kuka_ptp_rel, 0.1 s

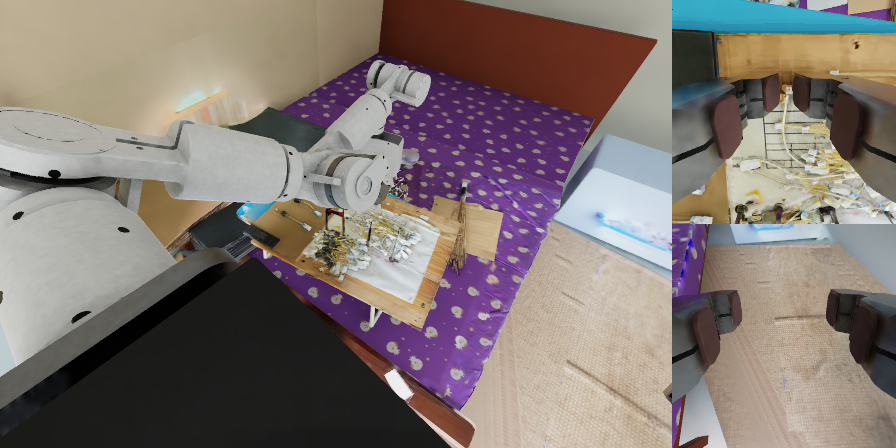R joints 110 -89 72 83 -10 -57 -158, 717 -437 -7, 73 -3 -68, -4 -100 0, 101. L joints -147 -100 69 -46 23 93 -8, 685 502 14, 11 2 -99, 24 -97 1, 25. Torso joints 330. Base. Head 45 50. Camera 44 47 798, 46 45 -76, 70 -71 0

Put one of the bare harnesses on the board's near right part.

L: PTP_REL {A1 0.00, A2 0.00, A3 0.05, A4 0.27, A5 -0.05, A6 -0.16, A7 -0.10}
L: GRIP(24.3)
